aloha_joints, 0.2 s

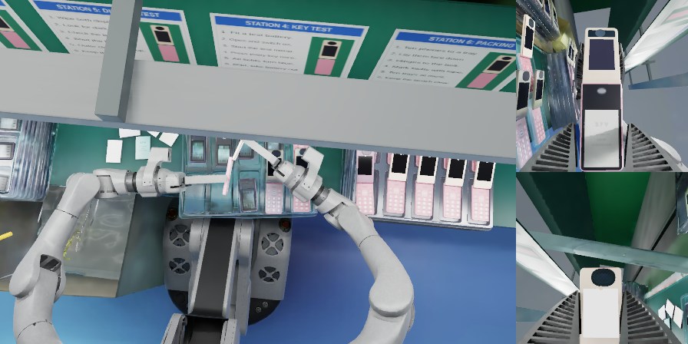R joints -9 -56 -124 -78 149 -15 61, 603 -80 210, 51 85 12, 19 3 -98, 51. L joints 53 43 43 -71 -98 58 -48, 494 -23 190, 12 -99 6, -18 3 98, 62. Camera 346 -137 1328, 15 2 -99, 9 -100 0
[0.930, 0.747, 0.743, -1.236, -1.716, 1.020, -0.843, 0.51, -0.163, -0.979, -2.163, -1.364, 2.605, -0.265, 1.068, 0.42]

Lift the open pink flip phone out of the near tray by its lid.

[0.930, 0.746, 0.743, -1.236, -1.716, 1.020, -0.843, 0.45, -0.163, -0.979, -2.163, -1.364, 2.605, -0.265, 1.068, 0.36]
